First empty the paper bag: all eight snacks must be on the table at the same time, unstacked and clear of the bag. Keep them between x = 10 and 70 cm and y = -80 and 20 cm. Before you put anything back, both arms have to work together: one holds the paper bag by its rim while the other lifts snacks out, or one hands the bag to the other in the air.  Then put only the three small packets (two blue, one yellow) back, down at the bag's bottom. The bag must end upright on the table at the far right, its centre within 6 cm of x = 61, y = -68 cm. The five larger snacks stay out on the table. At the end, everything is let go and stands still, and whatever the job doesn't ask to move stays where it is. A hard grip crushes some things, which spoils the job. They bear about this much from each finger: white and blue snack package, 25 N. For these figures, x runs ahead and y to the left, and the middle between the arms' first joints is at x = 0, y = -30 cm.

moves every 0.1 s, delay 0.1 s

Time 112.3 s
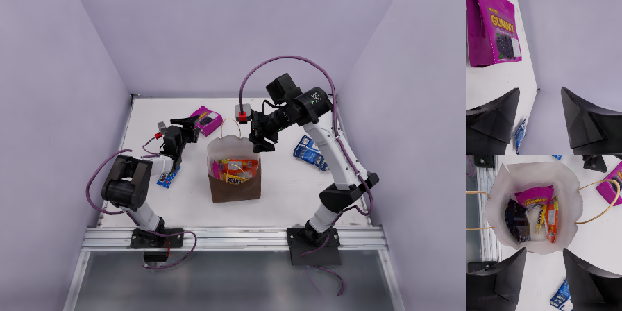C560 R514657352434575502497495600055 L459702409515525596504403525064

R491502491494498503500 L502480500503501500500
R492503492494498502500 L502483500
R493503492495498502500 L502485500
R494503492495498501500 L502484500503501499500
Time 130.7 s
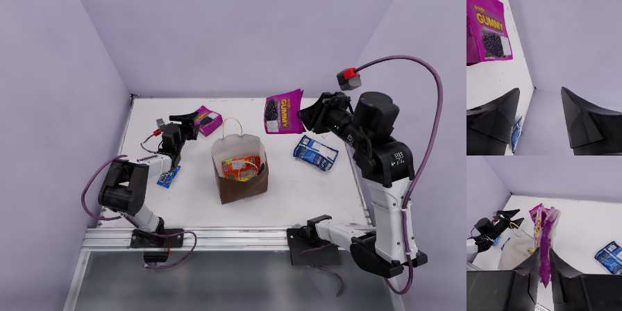C560 R546622359454527585587531538014 L460696409516522596503403522064

R502508526498496520490
R503511536497500520490
R495511537498499520490
R488509538499499519490
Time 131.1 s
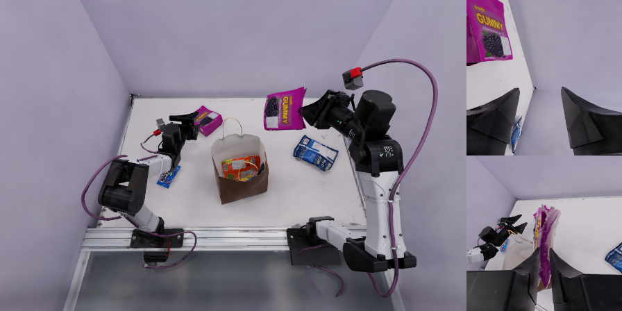C560 R550628367454525585583545532014 L460696409516522596503403522064

R488504529501498515490
R488506532500500514490
R487507534501501514490
R485511539500502515490
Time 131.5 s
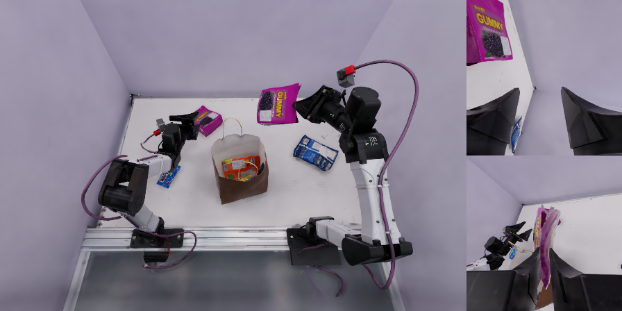C560 R548633377452522585578555530014 L460696409516522596503403522064

R488510532499502513490
R486511533499502513490 L500495496502504504480
R485509533500503514490 L501490492503508507480
R483512537500504515490 L501485488505511510485
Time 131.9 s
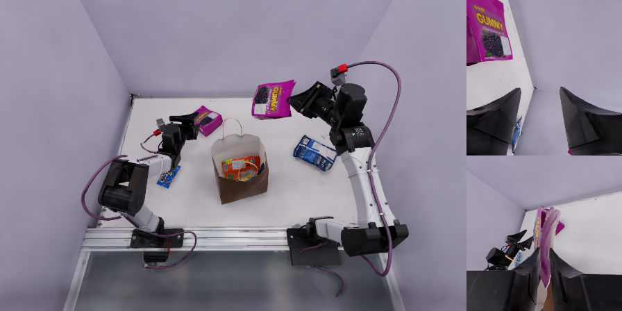C560 R546639387453520586573564525014 L460696409517522596504403522053

R485511530499503512490 L501485488505510509500
R486515530499503513490 L499480487506511511500
R487515530499504514490 L499480486506511512500
R485517534500504515490 L500481484505513514500
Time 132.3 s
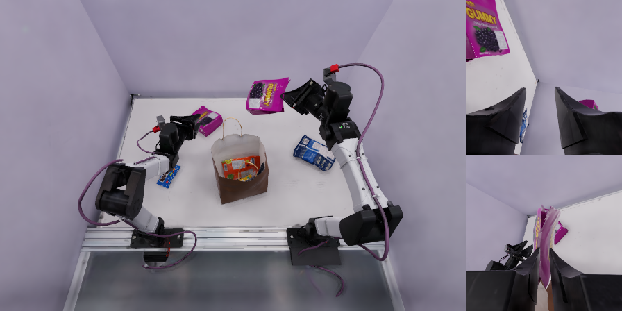C560 R543645397455519587568571520014 L461693406524520595512402518045

R486514527499503513490 L500484486505511511500
R486518526499503513490 L500483486505512512500
R487518524499504514490 L500483486505512512500
R486521528500505516490 L500481485506514514500
